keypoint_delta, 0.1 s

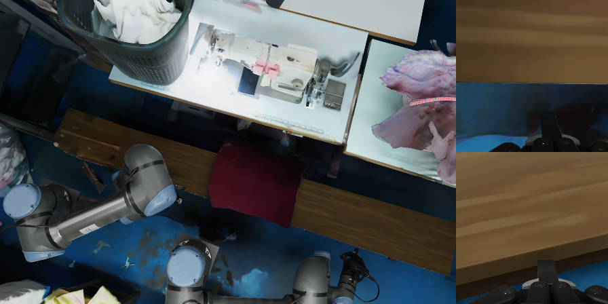R 609 1747 -122, 45 57 69, 84 0 -55, 0. L -256 1743 136, 19 96 19, 95 -14 -27, 0. Camera 2155, 0 98 20, 100 0 0

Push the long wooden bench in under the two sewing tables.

R501498505501499500501499500 L500500500
